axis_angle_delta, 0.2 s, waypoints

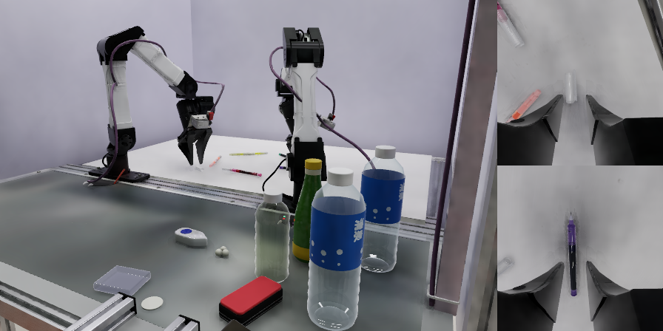R 334 -167 36, 11 -41 -91, -96 -27 0, 30. L 182 139 35, -27 -50 -82, -89 45 2, 31. Camera -770 -561 325, 85 45 -26, 47 -88 0

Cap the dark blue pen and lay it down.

right position: 0.2 -0.1 -2.2; rotation: 0.34 0.69 -0.64 0.8; gripper: 3.0
left position: -0.1 0.2 -1.9; rotation: 0.89 -0.27 0.37 1.3; gripper: 3.2
